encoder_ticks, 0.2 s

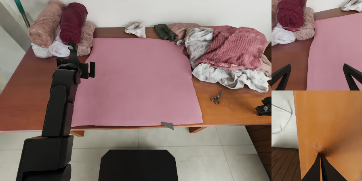R joints -36 67 66 -61 31 54 -23, 414 -583 12, -1 2 -100, 99 12 0, 1. L joints 8 -11 1 99 1 -2 -47, 611 278 143, 86 10 -51, 0 -98 -18, 99. Torso joints 20. Base. Camera 219 26 567, 51 0 -86, 0 -100 1
1640,2806,2801,1351,2406,2665,1785,1,2138,1926,2058,3169,2054,2025,1509,99,20,0,0,2048

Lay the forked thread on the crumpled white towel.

1644,2811,2799,1338,2378,2695,1803,0,2138,1926,2058,3169,2054,2025,1509,99,20,0,0,2048
